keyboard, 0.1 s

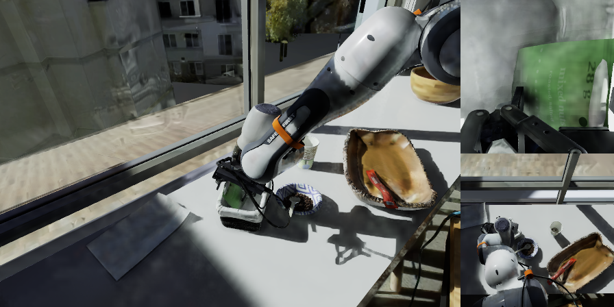R -32 600 655, -33 94 12, -90 -35 28, 88. Camera 648, -3 55 83, 100 5 0

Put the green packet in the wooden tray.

> a7 r3 w2
